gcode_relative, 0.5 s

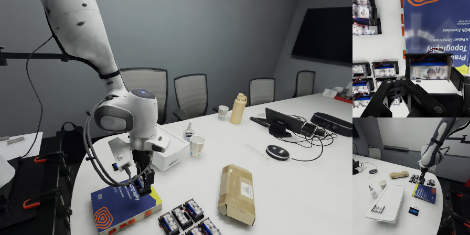R 452 -162 157, -1 -1 -100, -2 100 -1, 70. Camera 293 -611 664, 47 76 -45, 87 -49 8

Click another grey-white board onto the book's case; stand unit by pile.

G91 G1 X4.5 Y-71.2 Z-0.3 A0.1 B0.1 C0.4 S29.9
